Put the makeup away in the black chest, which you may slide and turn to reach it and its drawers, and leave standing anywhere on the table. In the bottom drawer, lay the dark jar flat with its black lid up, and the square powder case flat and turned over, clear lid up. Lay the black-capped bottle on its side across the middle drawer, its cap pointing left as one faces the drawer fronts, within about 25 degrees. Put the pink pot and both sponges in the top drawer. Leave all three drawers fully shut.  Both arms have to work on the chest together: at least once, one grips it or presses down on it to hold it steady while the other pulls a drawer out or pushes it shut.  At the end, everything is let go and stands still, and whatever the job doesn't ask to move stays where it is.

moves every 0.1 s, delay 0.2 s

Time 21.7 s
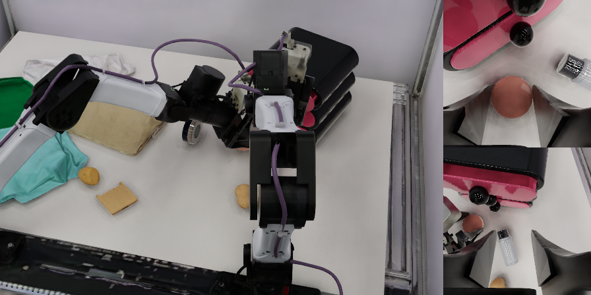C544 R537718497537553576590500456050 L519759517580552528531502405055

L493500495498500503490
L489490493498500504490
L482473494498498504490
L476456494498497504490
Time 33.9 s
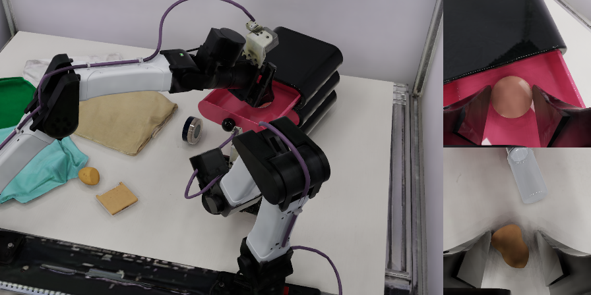C544 R515758474539551577590498456066 L527724518570543557561505421055

R499498502502501500462 L499509499
R499498502502501500483 L499509499
R499498502502501500483 L499509499498501501514
R499497502501500500483 L499509499498501501514
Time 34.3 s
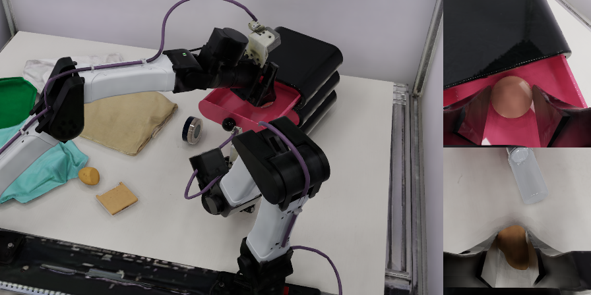C544 R515758474539551577590498456035 L528725519569544557562504422055

R499485501 L499509499498501501513
R500472501 L499509499
R499452502500498500485 L498499498499500500500
R498438503500497500485 L497488496501500498500
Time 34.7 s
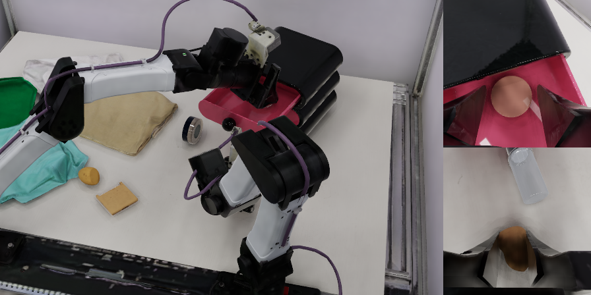C544 R515757474539550577590498456033 L528725519570544557561504421068

R500432500496493498485 L492468492504501495500
R503435494491489495490 L487448488506502493500
R504438490487485493490 L469438481506508495500
R503438490486483493490 L455433477505513496500
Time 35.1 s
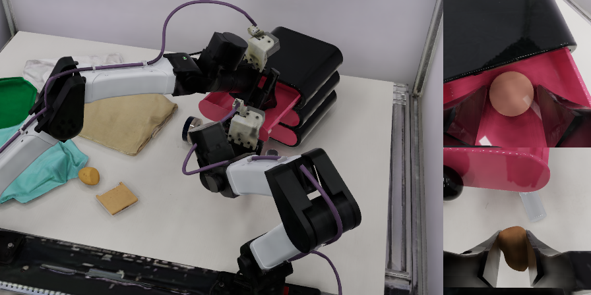C544 R514736477536544582590507457033 L527728518569545556562504421068

R500440493485477492490 L442436474505518498500
R499441497484471492490 L437439477504521498500
R498457504483463492490 L435448478504523500500
R495471510483456492490 L436460475503525502500
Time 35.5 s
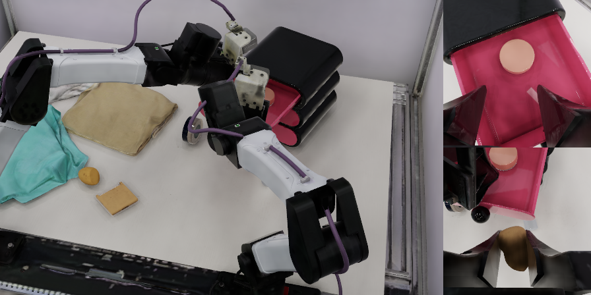C544 R515713478529546584594503466033 L512720511573549548553504415068

R490492516483450492490 L435475470502526506500
R483502519484446493490 L433486465501528508500
R480502521488444496490 L432499464500528509500
R478496523491443498490 L432509463500528509500
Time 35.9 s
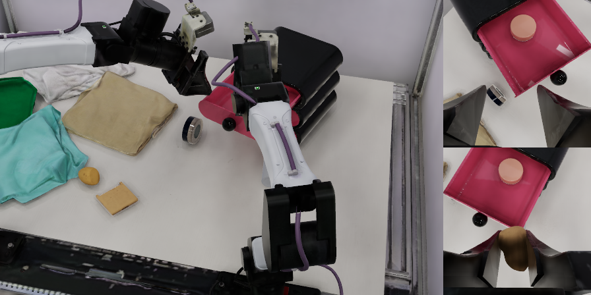C544 R520703483509557581600494493033 L491710507579550535537505407068

R480491523494444499490 L435522464500527509500
R480489523495444500490 L439531465500526508500
R481491519495445500490 L442537466499525508500
R483493516494446501490 L444539467499525507500
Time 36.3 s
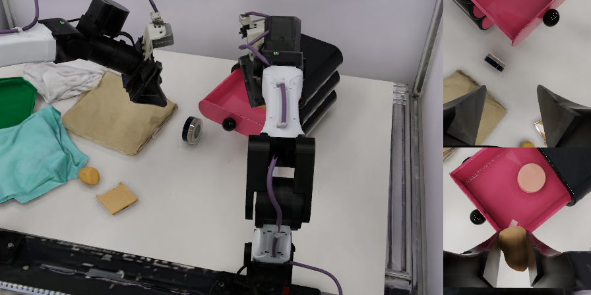C544 R521705492480569570594493535033 L469714500579558517517505402068

R484499510493447502490 L445537468500525506500
R485503505493448503490 L445536468500525505500
R485510495492452504490 L445536468500526504500
R484513488492456505490 L445537467500526504500
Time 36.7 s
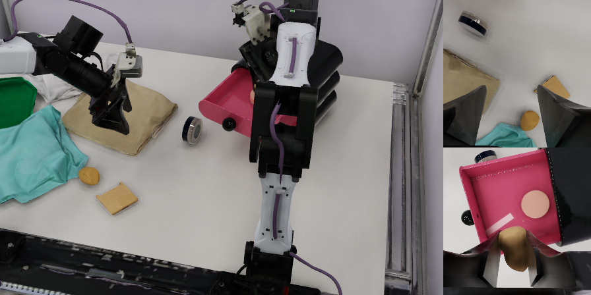C544 R521706503456576549569494572033 L451728494575566502500503400068

R484506482495469507490 L452539469499524503500
R485496481498479508490 L459541469499522503500
R486488483500488509490 L476534475499517500500
R487484488501493509490 L489529481499513498500
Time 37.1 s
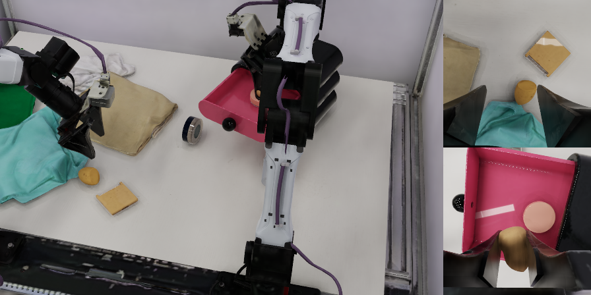C544 R521713505446581524540500591033 L433742489569572489483501401068

R488484492502495509490 L499517487499509497500
R488485493502496509490 L503507492499507496500
R489486495502497509490 L504499494500505496500
R491488496501498508490 L504497494499504496500
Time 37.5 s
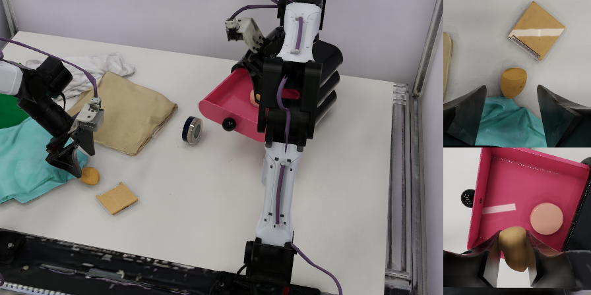C544 R520712503444581520534501594033 L428751485566573482474500404068

R493490498501499506490 L503497493498503497500
R495494499501500504490 L503498492497503497500
R496498499 L502498492497503498500
L501499493497502499500
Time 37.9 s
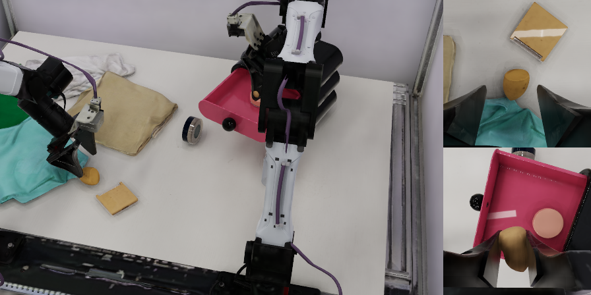C544 R518709502439577519532502595032 L428751485567572482472502404068

L499500494
L499500495
R500501498 L499501497
R500502498
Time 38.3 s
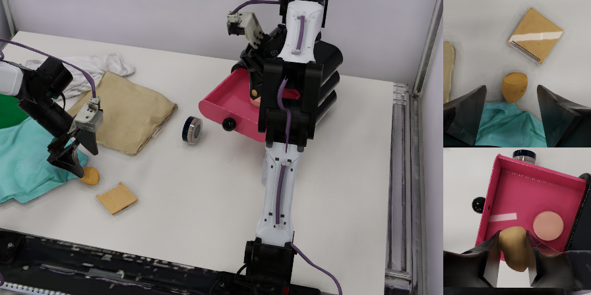C544 R518709502437575519532502595032 L429750484568570480470502405068

R501502499
hold
hold
hold
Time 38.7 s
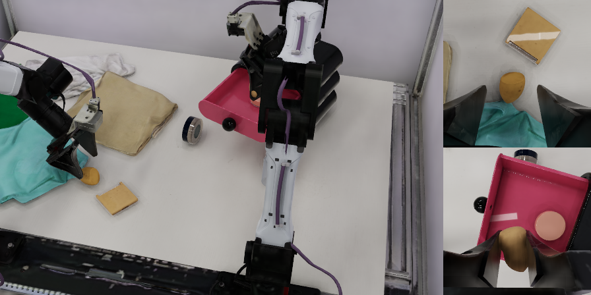C544 R517709501437575519532503595032 L429750484568570479470501405068

hold
R503504502499505497490 L503508501503509498500
R505507503498510496490 L506517501505519497500
R508512505497517493490 L507526502505517497500
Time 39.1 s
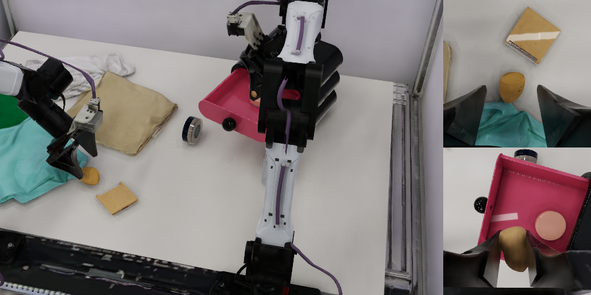C544 R517709501437575519533503594032 L429751483568571479470501405068

R511513507497523490490 L507527505504512498500
R511521509498521490490 L506516505504506498500
R509527511500518491490 L504511503502503498500
R508529512501512494490 L502506500
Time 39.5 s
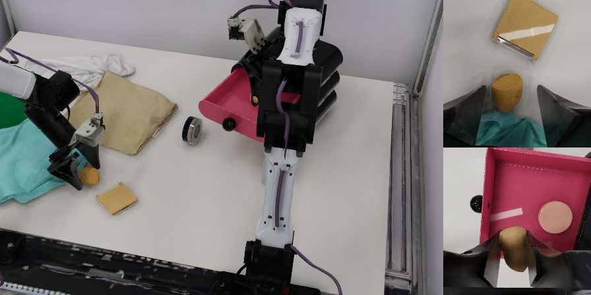C544 R519713500444579524546506588032 L428760482563571470458498409068

R508528513502508495490 L501504499
R506520514503504496490 L501502499501501499460
R505514512504502496490 L502501499501501499460
R504508510504501497490 L502501499501501499465
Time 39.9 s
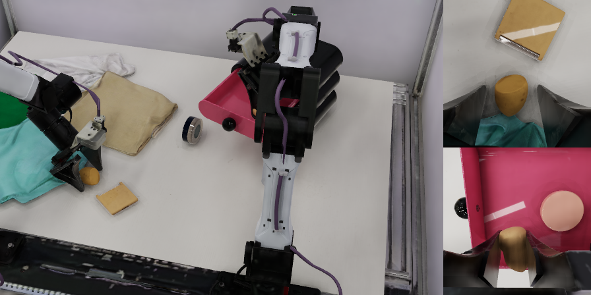C544 R520722500450582528557507582032 L429761483564571470457500410063

R503505508503500497490 L501501499501501499492
R502501507503500497516 L501500499500501499493
R502500506502500497516 L501500500500501499493
R502500505502500497514 L501488500
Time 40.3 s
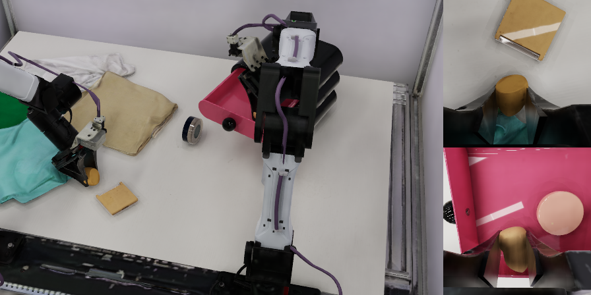C544 R520724501451582529558505582032 L429762483564571470457500410031

R502500504501500497500 L501478500
R502487504 L506459502500497499490
R501474503 L513441507501495498490
R507458499502505499514 L528429513503489496490
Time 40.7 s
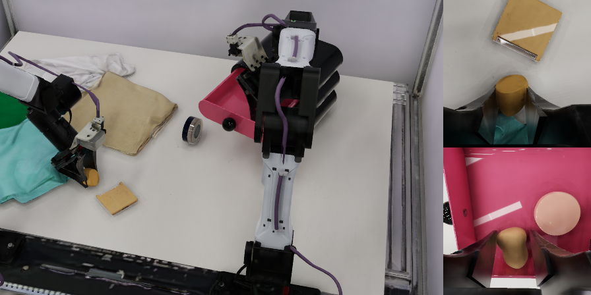C544 R520724502452582530558504582047 L429761482563571468456499410031

R512449493502511501514 L538427516501483495490
R523464479501522502510 L544432515499479496490
R533475470501531503500 L546434518498475496490
R541487467502539503500 L548434524499472496490
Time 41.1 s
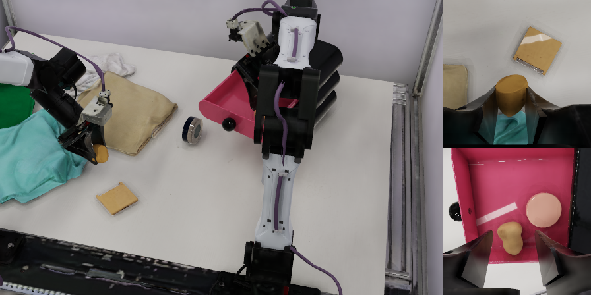C544 R521714503454582536561500579060 L438743485568568475461505408031

R544496470503541503500 L549431530501470495490
R544502477504542503500 L550429533503469494490
R546506481505543503500 L550429534504468494490
R547517482506543503500 L554437536503466494490
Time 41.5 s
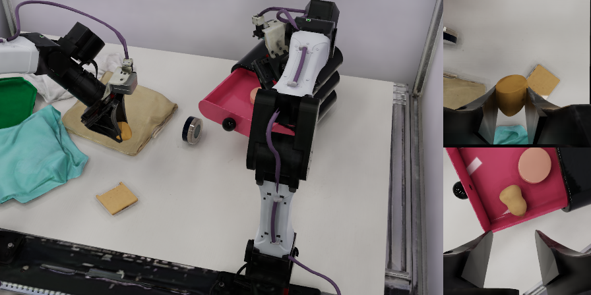C544 R532709491468580551584499554060 L453727487574565485478502402031

R547526482507543503500 L557446538502464494490
R543543486507538502500 L562460542502461493490
R539554491507533501500 L566470545503459491490
R533555498506526499500 L569480548505457489490
